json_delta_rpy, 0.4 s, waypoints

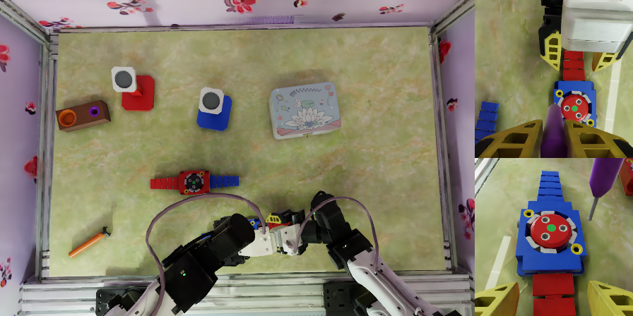R 184 -66 41, -4 84 -55, 99 11 9, 47. L 200 0 146, 12 -48 -87, -99 -14 -6, 13. Camera 307 20 862, 9 0 -100, -2 -100 0

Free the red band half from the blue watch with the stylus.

{"right": {"position": {"x": -0.5, "y": -0.3, "z": 0.6}, "rotation": {"roll": -0.4, "pitch": 0.0, "yaw": 0.5}, "grip": 0.49}, "left": {"position": {"x": -3.6, "y": -2.2, "z": -9.5}, "rotation": {"roll": -0.1, "pitch": 0.9, "yaw": -0.6}, "grip": 0.00}}
